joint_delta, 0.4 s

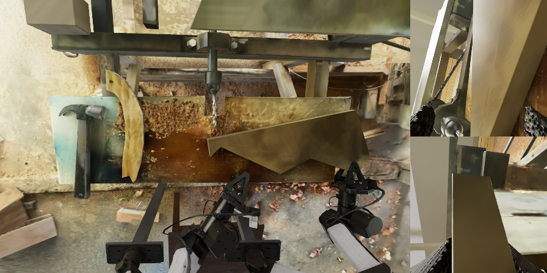R joints -61 136 50 70 -56 76, 344 -543 16, 98 -7 -17, -17 -1 -99, 36. L joints -54 111 48 43 -15 64, 330 -158 91, 74 -58 -34, -47 -8 -88, 72. Camera 579 -21 708, -19 -3 -98, 0 -100 3

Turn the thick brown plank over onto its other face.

R515357505273542424489 L500500500498500500499
